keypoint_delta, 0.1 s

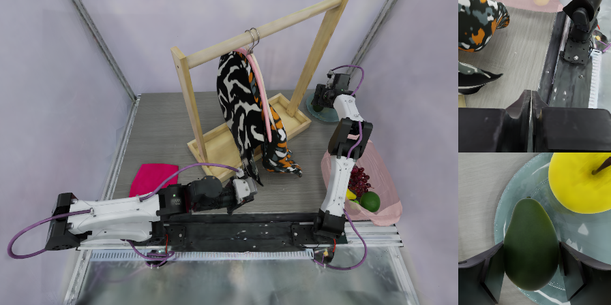R 452 803 754, 4 69 72, 98 10 -15, 59. L 56 632 196, 90 36 22, 24 0 -97, 0. Camera 852, -2 87 50, 100 2 0

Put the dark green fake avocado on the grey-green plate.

R499499519540475517460467531 L500500500500500500500500500
